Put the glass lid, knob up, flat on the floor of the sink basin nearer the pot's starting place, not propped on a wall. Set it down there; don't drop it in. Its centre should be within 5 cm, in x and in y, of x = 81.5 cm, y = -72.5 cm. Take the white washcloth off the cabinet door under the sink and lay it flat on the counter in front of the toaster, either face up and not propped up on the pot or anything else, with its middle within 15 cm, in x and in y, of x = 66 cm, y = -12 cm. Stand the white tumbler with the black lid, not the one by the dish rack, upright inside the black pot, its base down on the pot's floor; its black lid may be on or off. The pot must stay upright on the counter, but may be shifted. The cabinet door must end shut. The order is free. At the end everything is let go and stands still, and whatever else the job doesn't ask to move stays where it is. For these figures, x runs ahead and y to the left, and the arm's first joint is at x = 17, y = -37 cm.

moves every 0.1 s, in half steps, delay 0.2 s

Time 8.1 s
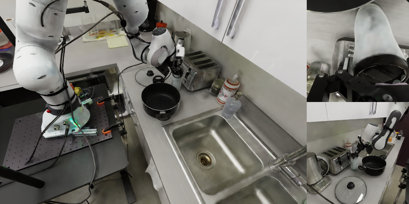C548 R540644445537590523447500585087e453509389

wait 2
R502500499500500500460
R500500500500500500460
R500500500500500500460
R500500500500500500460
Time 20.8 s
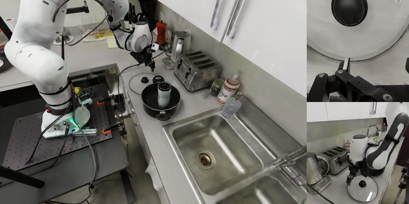C548 R494661481512599507447500585087e438515413

R464494430500530500490
R457490420501534502495
R454490420501534502491
R454490420501536502495
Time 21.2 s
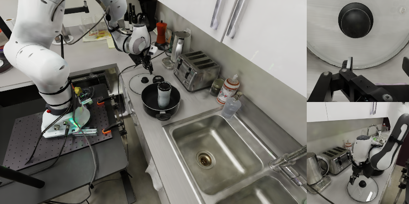C548 R491662474513599506456501590077e436513412

R462496438501528502494
R471504457501520502500
R481512476503512501500
R491520487503508501500
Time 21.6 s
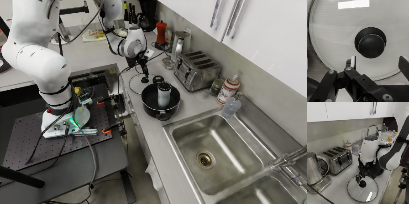C548 R486663464514599503469501595069e433510411

R495524493503506501500
R498528497
R499528498
R500528500
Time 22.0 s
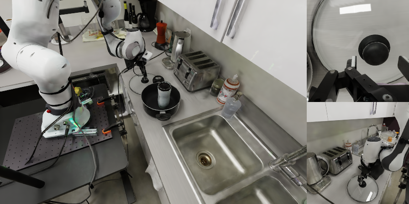C548 R485664462514599504472500596068e432510411

R501524502
R502520503
R502516503
R503512505
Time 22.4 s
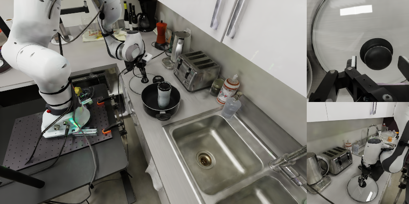C548 R484667461514599504472500596068e433511412

R503512505
R503510505
R502510506
R502510506
R500508507
